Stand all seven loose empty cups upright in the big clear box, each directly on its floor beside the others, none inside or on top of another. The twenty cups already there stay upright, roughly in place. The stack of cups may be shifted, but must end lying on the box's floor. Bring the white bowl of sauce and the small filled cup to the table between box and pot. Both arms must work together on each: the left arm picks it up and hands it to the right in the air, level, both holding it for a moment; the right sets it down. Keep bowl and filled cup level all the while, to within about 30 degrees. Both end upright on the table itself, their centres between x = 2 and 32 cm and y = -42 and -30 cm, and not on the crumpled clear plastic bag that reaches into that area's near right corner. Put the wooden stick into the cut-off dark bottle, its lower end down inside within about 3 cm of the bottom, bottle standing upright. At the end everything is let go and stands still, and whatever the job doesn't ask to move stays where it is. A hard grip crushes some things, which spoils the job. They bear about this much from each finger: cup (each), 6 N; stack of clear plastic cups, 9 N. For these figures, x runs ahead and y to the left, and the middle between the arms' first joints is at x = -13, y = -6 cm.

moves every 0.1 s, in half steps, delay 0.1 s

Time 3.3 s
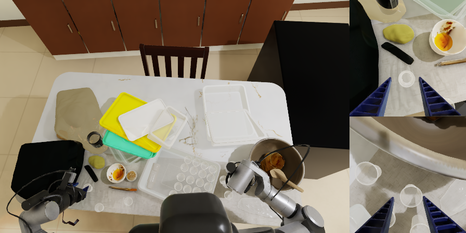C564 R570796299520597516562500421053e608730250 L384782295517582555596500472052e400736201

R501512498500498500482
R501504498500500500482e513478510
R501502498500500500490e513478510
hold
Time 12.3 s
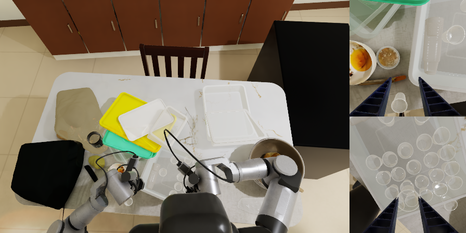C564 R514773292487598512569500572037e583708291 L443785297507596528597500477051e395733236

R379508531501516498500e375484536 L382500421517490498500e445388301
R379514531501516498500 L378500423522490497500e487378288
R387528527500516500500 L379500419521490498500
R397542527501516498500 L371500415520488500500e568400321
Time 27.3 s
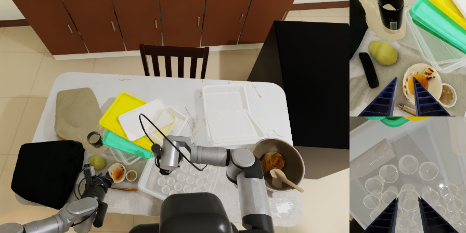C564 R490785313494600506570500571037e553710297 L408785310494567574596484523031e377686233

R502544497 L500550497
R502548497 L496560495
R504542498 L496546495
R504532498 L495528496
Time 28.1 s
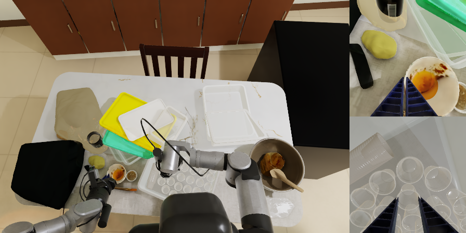C564 R491797313494600506570500571040e552714295 L408796310494567574596484522006e377696234

R502486501500500500505 L500502497500500500495
R503468500 L500502497500498500495
R503430502500502503500 L498500493
R505402504 L496498489
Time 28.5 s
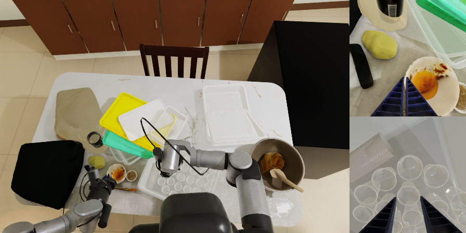C564 R491790312494600505571501570044e554711296 L408796310494567574596484523006e377696233

R512386507502504504500 L494496485
R519382504502506507500 L494496488
R541400506503510512486 L499484494
R555418507504512518486 L503472500
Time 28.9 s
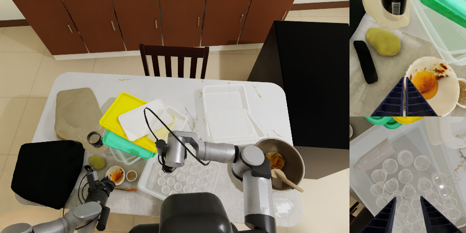C564 R496768313488599507574504567039e565703297 L406795307493568573596484523006e377693233

R579456505504518521492 L521444506500506500495
R588486503505522524500e639490455 L536420512502512501495
R571500499502518517500e609494455 L574418518503522500495
R548500499502512511500 L602428517503530500495
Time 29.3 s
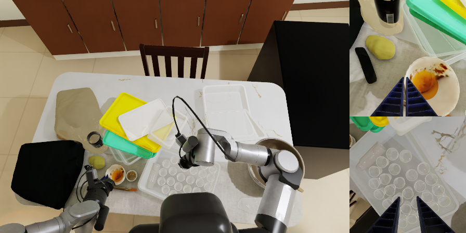C564 R510762314477597512581513557031e584700293 L411785307497568573597485518006e377686233

R521500498501506506500 L623444520504536498495
R508500499 L627460521504536498495
L634476521502538497495
L633482523501538498495
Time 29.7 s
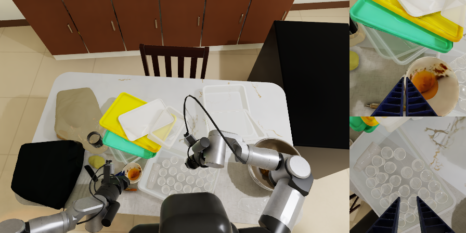C564 R514762314474596513583515554031e591700289 L439776311518568571598485489006e378689238

L632488521503536500495e514574545
L630492520504536498495e523578550
L627492521502536497495
L623492523503536500495
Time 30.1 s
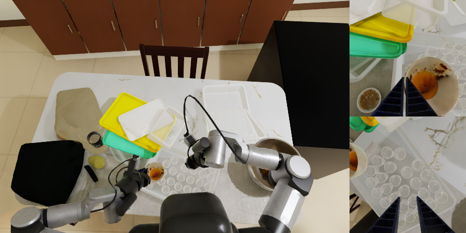C564 R514762314474596513583515554031e591700289 L466775314537568563592484463006e383702249

L610492520503532500495
L594494518503528500495
L564496515503518500495e531528536
L538496509502510501495e521522518
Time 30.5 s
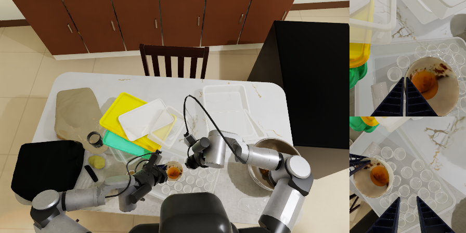C564 R514762314474596513583515554031e591699289 L485775316549568555583484446006e390708260

L515496506
L505494506
L500496507
L501496506
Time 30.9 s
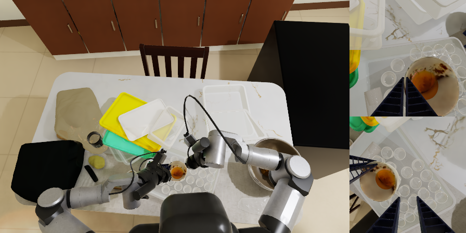C564 R514762314474596513583515554031e591699289 L488775316550568553581484444006e392711262

L502494504
L500496503
hold
hold
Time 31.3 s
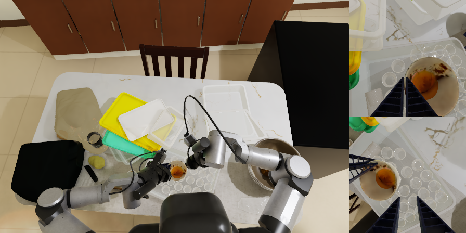C564 R514762314474596513583515554031e591700289 L488775317550568554581485444006e392711263

hold
R481514498
R464528498
R458550499
R459564504
R476554502
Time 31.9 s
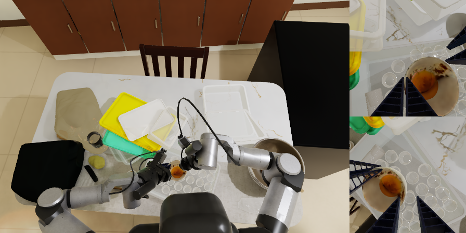C564 R506771315473595514583515554031e585704291 L488775317550568554581485444006e392711263

R492536501
R500518503500500500470
R501510498499500502469
R502504501500500500484
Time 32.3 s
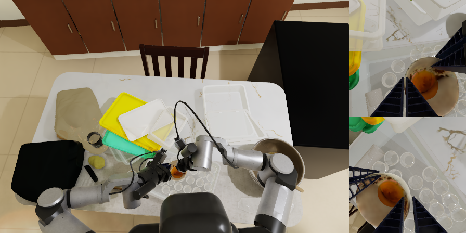C564 R505775315473595513583515554012e583707292 L488775317550568554581485444006e392711263

R500502500500500500495
R500502500500500500495
R500502500500500500495
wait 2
L500500500500500500523
L500500500500500500523
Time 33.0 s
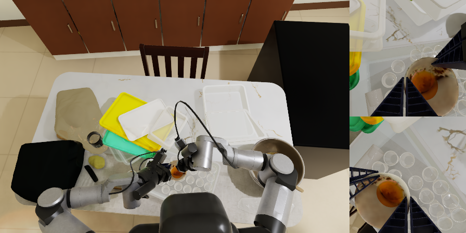C564 R505775315473595514583515554006e583707291 L488774317550568554581485444011e392711263

L500500500500500500516
hold
L492482494
L487466488
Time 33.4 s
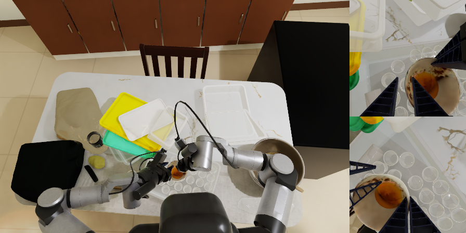C564 R505775315473595513583515554005e583707291 L487773316550568554581485444027e391709262

L479454484499494502500
L470454480496488502500
R513500492500508500496 L453476482490470507500
R526500485500516500496 L435502486483454512500
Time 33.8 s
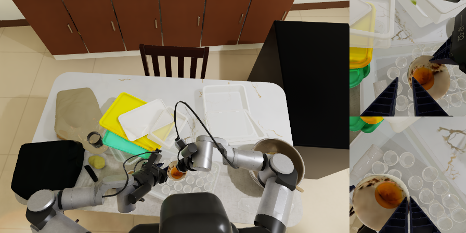C564 R505775314473595514583516553005e584707291 L481766313543570556586485452027e389704261

R558500469500534500496 L432518487480448513500
R583500453500550500496 L428526489479444512500e522536517
R606502439500558500496 L429526484477442508500e519536512
R614500435500566500496 L426528485475440504500
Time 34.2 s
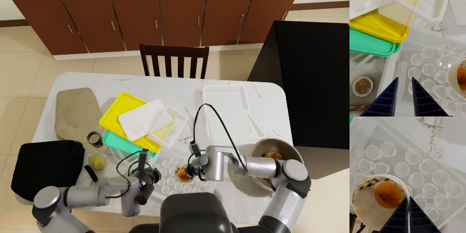C564 R521775306479595523597517520005e598706282 L464771310510583555599489498027e392708264

R618500446500568497496 L426526485474440501500
R614500458498568499496e572480421 L425526483473438500500
R616500479500570500496e564470418 L424526481474438495500
R617500491501570498496 L426524479475438494500
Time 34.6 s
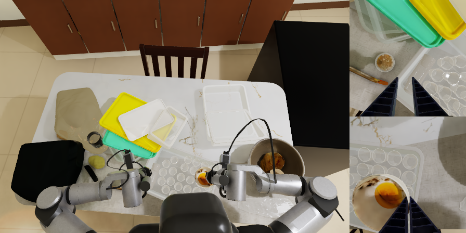C564 R543775298492595529595516474005e612702269 L450776306492592539592492538027e393710264

R614506505501568498496 L422524477476438492500
R612514511498568499496 L422524477477436488500e466468465
R590540513498554499496 L422524474479436484500e462462454
R568562509500540497496 L422522474480436483500
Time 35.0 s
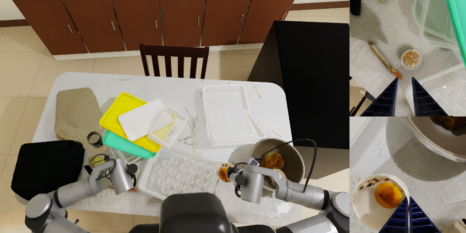C564 R565778300506595530571516432005e620693256 L435781301487598517565496576027e387706257

R537558498498522499496 L426522472483438480500
R514542495498508499496 L425520473487438480500
R504522498 L444514478490454487500
R504508498 L464510485494470491500
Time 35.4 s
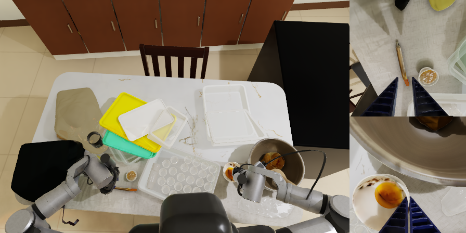C564 R571788300511595528561516422005e621697254 L419785295498600501523500597027e380698246

L484506495499486494500
L491504498
L500500500
hold
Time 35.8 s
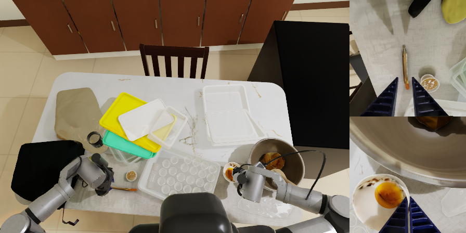C564 R572788300511595528561516422005e620698254 L417785294500600501517499598027e379697243

R500514500 L500518497
R500526500 L500536497
R500532497 L499562492
R500532497 L498576493
R500526497 L499566492
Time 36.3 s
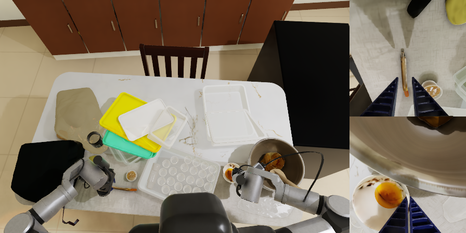C564 R572793301512595528561516422005e620701254 L417794295500600501517499598027e380701243

R498522499 L499548494
R499514502 L500528497
R498508499 L501518496
R500504500499498502518 L500510497497498500473
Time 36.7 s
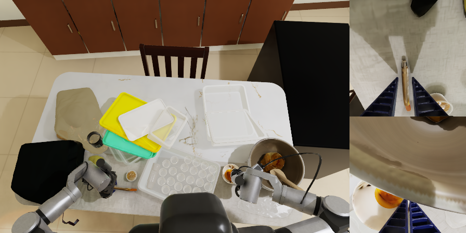C564 R572797300512595528561515422005e619704253 L417802294500600501517499599027e381707243

R498502499499498502518 L501506496497498500473
R501500498500500500513 L501502498500500500486
L501502498500500500490
R500472500 L501482498500500500490
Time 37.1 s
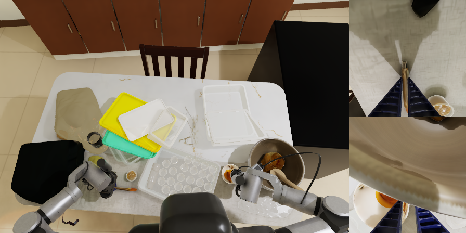C564 R572797300511595528561516423022e620702253 L417803294500600500517500599011e381706244

R500446500 L500464497500500500490
R498432506 L499422504
R498432506 L500388507500502503490
R498458506 L495372524504510508490e494450505
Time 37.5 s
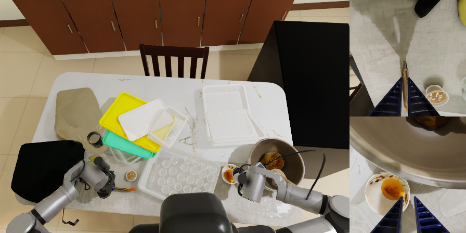C564 R572787300511596527561515422022e621697253 L417792293500600499516501599011e380701244

R498486506 L490374533505514514490e500462513
L481384556509522524490
L472392577513532532490
L469428594518540539490
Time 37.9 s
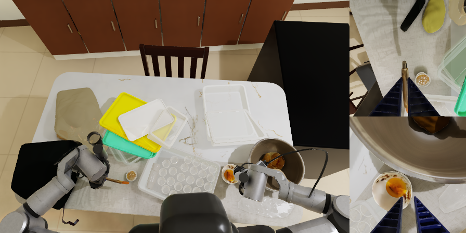C564 R572784300511595528561515423022e621694253 L413767301485599504529501596011e381693248

L462456604522544544490
L464482598523544542490
L461494601526542542490e512496521
L466502595528542539490e504498505
